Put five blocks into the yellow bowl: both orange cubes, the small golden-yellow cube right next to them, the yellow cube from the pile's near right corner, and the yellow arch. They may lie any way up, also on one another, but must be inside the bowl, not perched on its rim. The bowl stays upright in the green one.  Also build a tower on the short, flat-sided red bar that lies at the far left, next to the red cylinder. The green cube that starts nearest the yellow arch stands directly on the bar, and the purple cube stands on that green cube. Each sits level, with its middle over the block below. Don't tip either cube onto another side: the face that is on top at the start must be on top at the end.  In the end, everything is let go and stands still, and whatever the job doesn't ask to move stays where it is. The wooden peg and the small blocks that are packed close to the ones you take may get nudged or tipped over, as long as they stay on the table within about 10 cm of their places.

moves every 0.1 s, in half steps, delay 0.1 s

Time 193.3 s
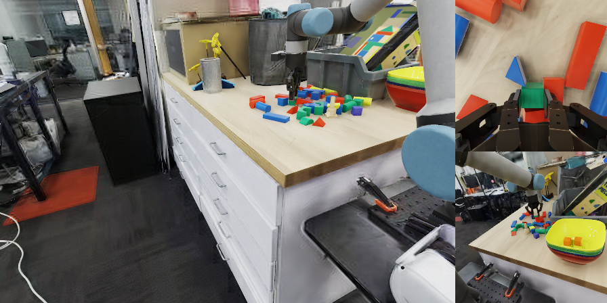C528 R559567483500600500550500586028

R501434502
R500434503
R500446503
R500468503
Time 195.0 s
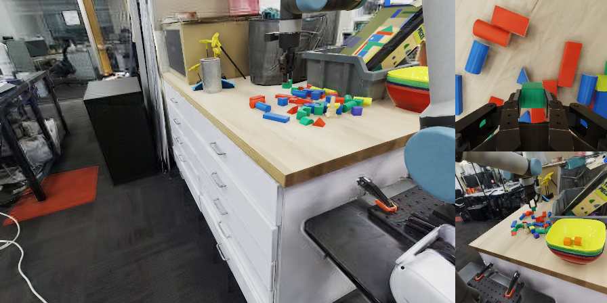C528 R551550486500600501559499580028

R367502532497554500490
R389530526500540500490
R416550518500524500490
R459552508500508500490
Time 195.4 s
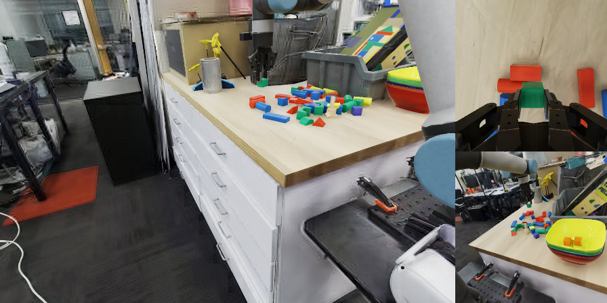C528 R529551491500600500580500560028

R481542504
R497532500
R496532498
R498522497
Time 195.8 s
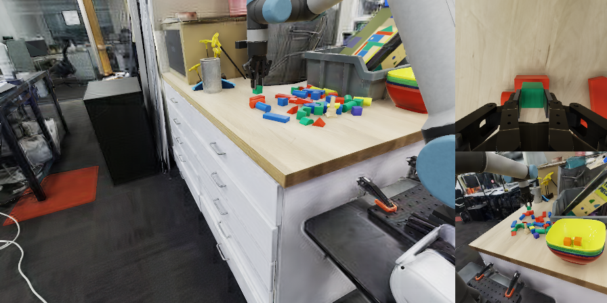C528 R526557492499600501582500557028

R498516497
R499512496
R499512496
R499510496
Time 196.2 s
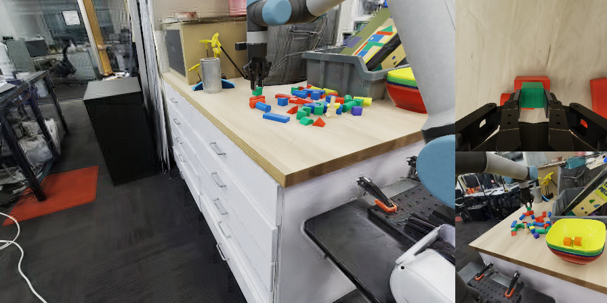C528 R525558492500600501582500558028

R499506498
R499504498
hold
hold
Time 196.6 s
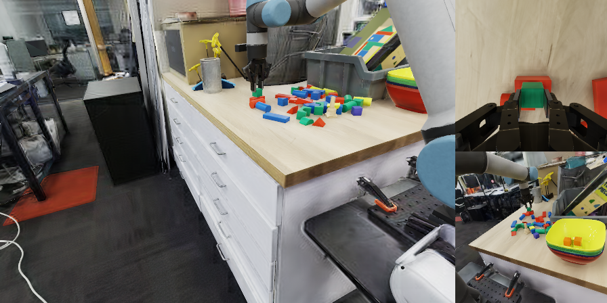C528 R525559492500600500582500558028

hold
hold
R500500500499500498518
R500500500499500498518
R500500500500500500518
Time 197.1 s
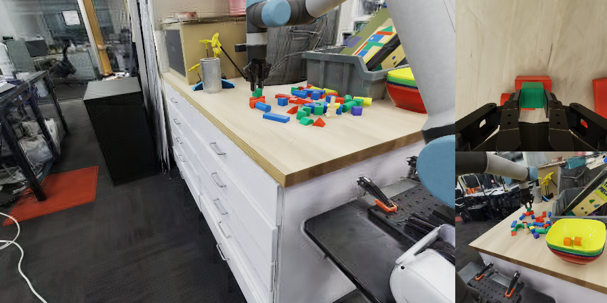C528 R525559492500600500582500558031

R500500500501500502512
R500476500
R501452502
R521420492500504500500
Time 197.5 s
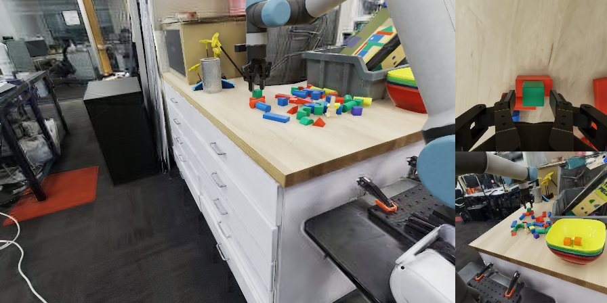C528 R525558492500600500582500558046

R542404479500506500500
R584424452500516500500
R614458435501524502500
R635488424503536500500
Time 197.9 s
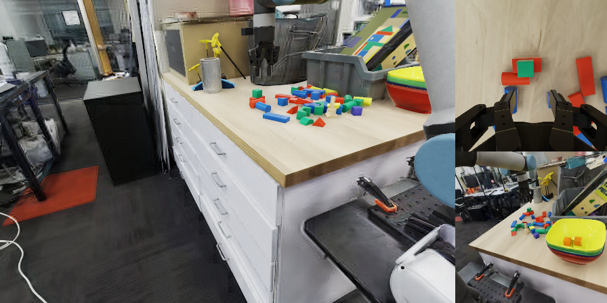C528 R535545486500600499585500553046

R635492424503540500500
R634496422500542500500
R634496422500542500500
R634498425500544500500
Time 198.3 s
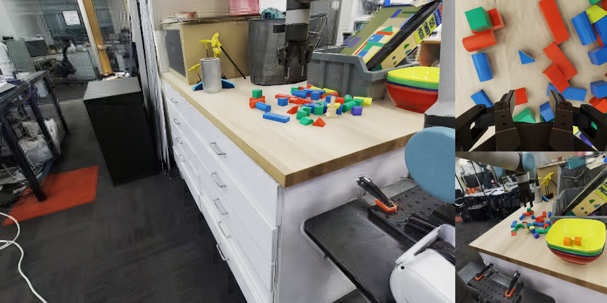C528 R559545471500600499595500530046

R634500425503544500500
R634502425503540500500
R634504422503536500500
R622518429500530500500
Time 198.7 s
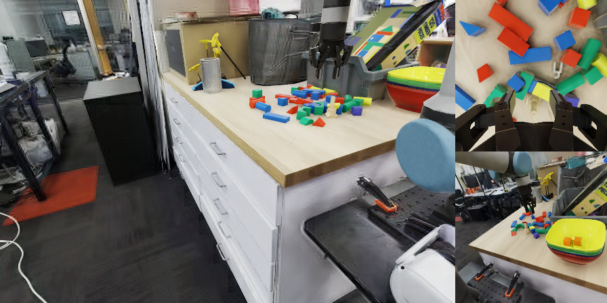C528 R584545457500600500600500504046

R609532436500524500500
R576536455500512500500
R554530469
R525516486
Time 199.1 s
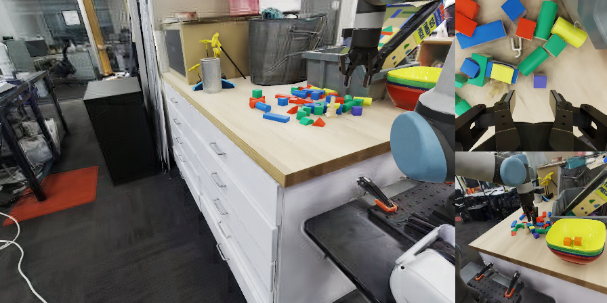C528 R602551446500600499600500491046

R511506494
hold
hold
R504516499
R506534498
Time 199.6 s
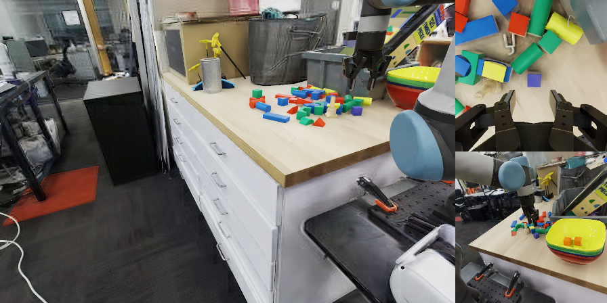C528 R604553445500600500600500491046

R505560496
R503572498
R502566499
R502550499
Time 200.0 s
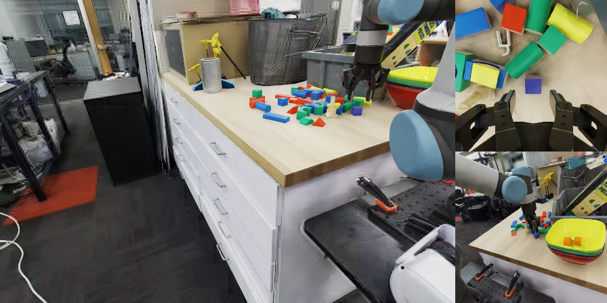C528 R604563445500600500600500491046

R502534499
R502530499
R502518499
R502508499
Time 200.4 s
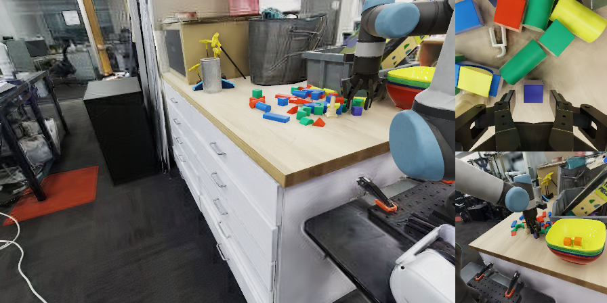C528 R604569445500600500600500491046

R502500499
R502498499
R503498500500500500460
R501498502500500500460
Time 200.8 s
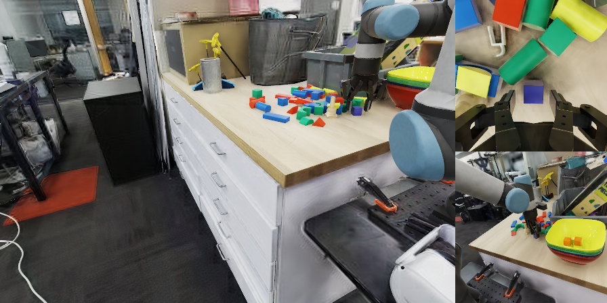C528 R604570444500600500600500491045

R501498502500500500460
R501498502500500500472
R500500500500500500477
R501498502500500500477
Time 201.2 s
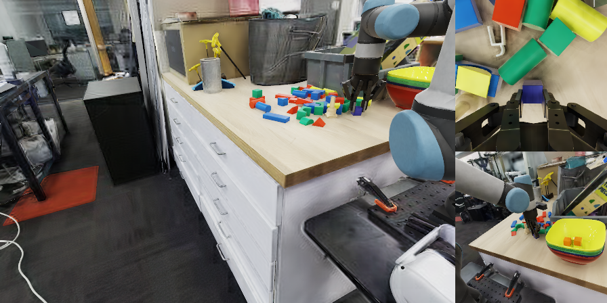C528 R604570444500600500600500491024

R501498502500500500477
hold
hold
hold
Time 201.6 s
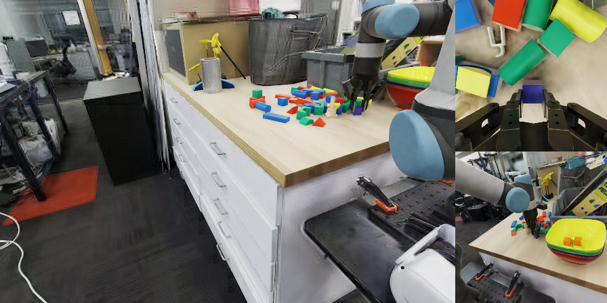C528 R604569445500600500600500491024

hold
R500482500
R500464500
R500432500
R500412500
R500414500
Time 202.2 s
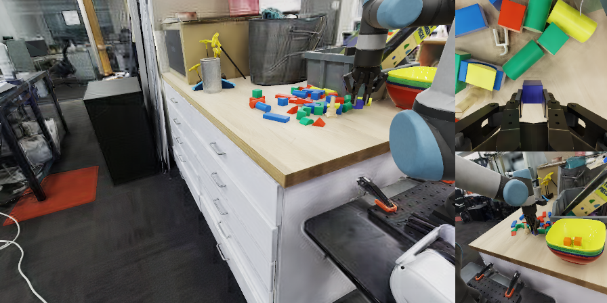C528 R604562444500600499600500491024

R500432500
R500466500
R500484500
R500498500
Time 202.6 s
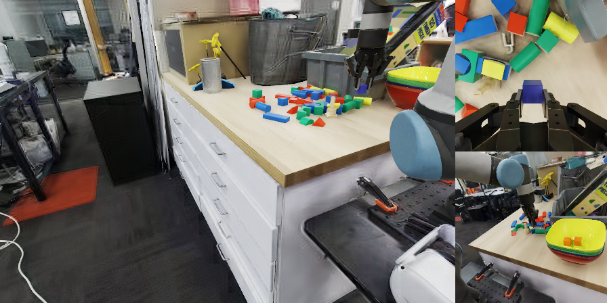C528 R604551444500600500600500491024

hold
R483488510500498500490
R467478520500494500490
R433466540500486500490
R411464552500480500490
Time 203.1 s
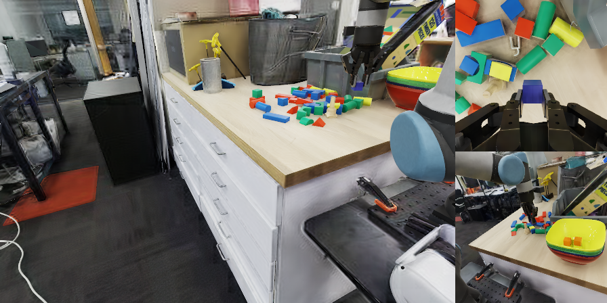C528 R600548447500600500600500494024

R386474565500472500490
R377488570500468500490
R370500573500462500490
R370502573500460500490
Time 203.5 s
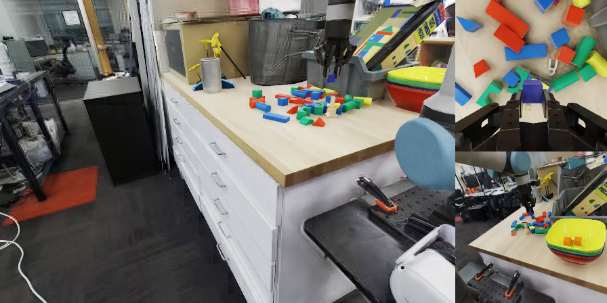C528 R580544459500600500599500511024

R370504573500460500490
R370504573497460500490
R370504573497460500490
R371504572499462498490
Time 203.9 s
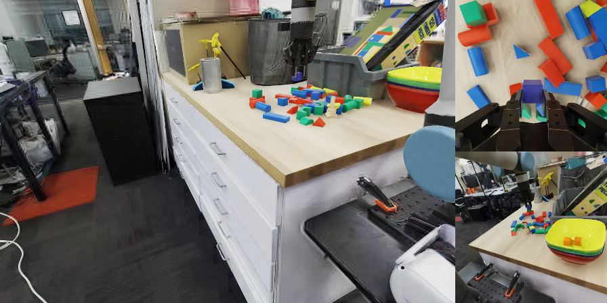C528 R557543473500600500593500536024

R371506572500466500490
R373510570500470500490
R398528557498480501490
R423546540500488500490
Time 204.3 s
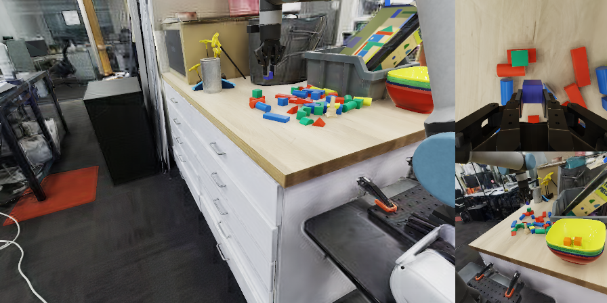C528 R534544486500600501584500555024

R462550519
R480540507
R494530499
R496528498
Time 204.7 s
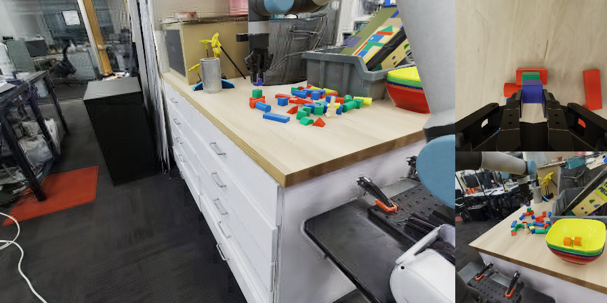C528 R527551490500600501582499557024

R498520497
R498512497
R498508497
R498508497
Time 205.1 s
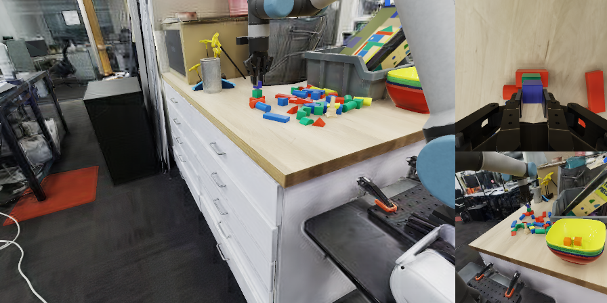C528 R527553490500600501582499558024

R498506497
R498506497
R499506498
R499504498
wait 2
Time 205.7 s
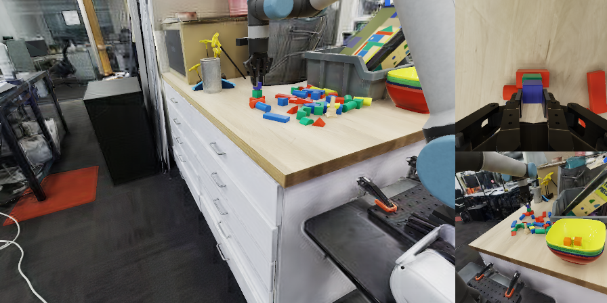C528 R527554490500600501582500558024

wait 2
R500500500498500501518
R500500500498500501518
R500500500500500500518
R501498502500500500511
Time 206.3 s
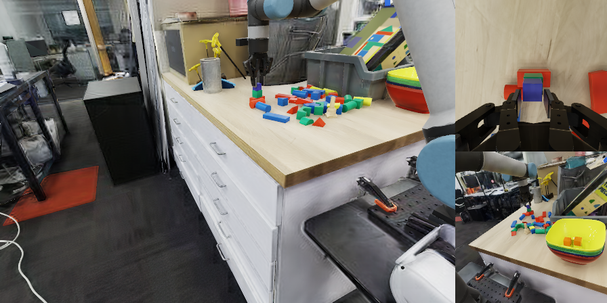C528 R526554490500600500582500558036

R501486502
R501472502
R501450502
R501432502
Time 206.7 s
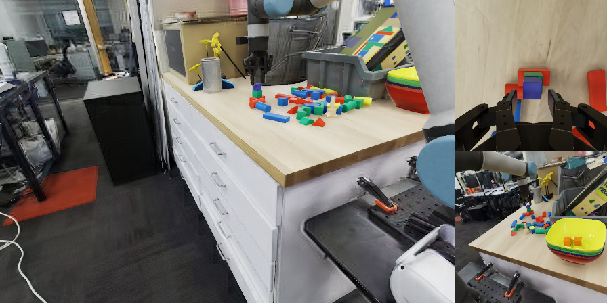C528 R526552490500600499582501558042

R501414502
R501408502
R501422502
R501442502
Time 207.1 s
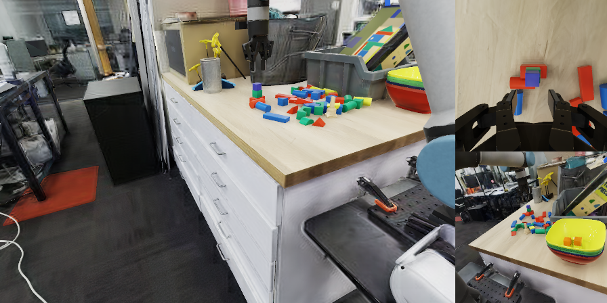C528 R526538490500600499582501558042

R501468502
R501480502
R501490502
R501490502
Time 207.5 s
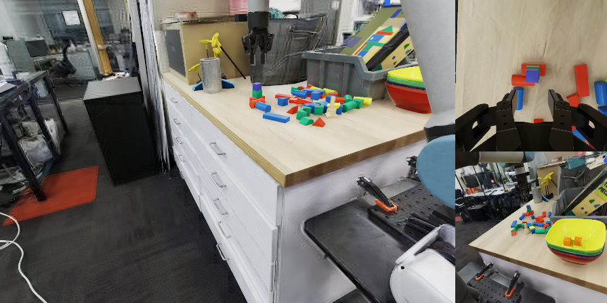C528 R526534490500600499582501558042

R501490502
R501492502
R501496502
hold
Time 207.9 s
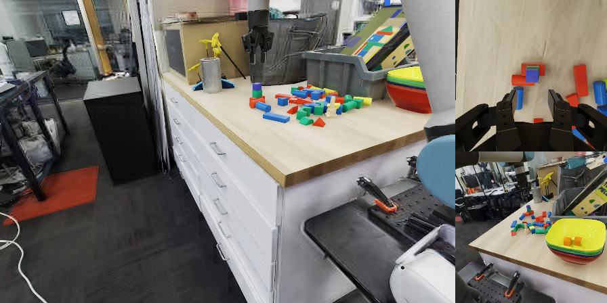C528 R526533490500600500582500558042

hold
hold
hold
hold
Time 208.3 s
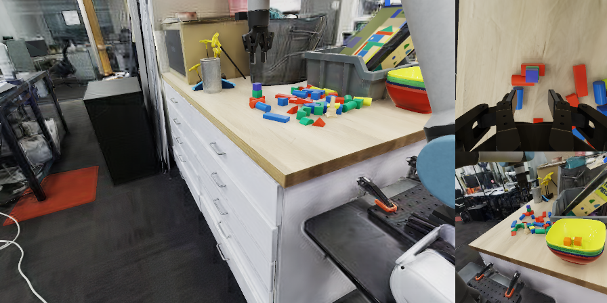C528 R527533490500600500582500558042

hold
hold
hold
hold
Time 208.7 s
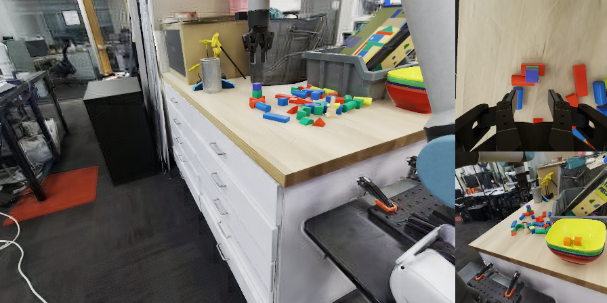C528 R527533490500600500582500558042

hold
hold
hold
hold
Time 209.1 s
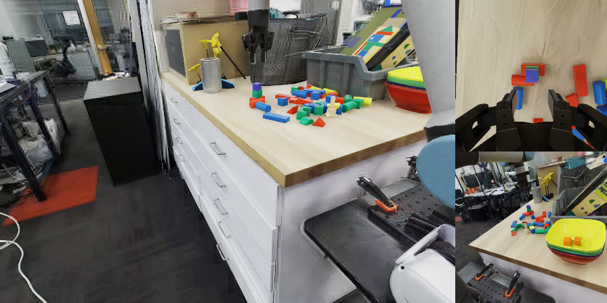C528 R527533490500600500582500558042

done
